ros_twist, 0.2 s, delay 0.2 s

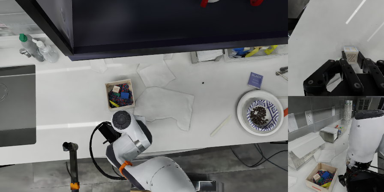R 421 304 29, 0 0 -100, 73 69 0, 29. Camera 346 223 1296, 18 1 -98, 4 -100 0

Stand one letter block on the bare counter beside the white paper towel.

twist: {linear: {x: 0.000, y: 0.000, z: 0.000}, angular: {x: -0.01, y: -0.01, z: 0.01}}
gripper: {position: 0.050}
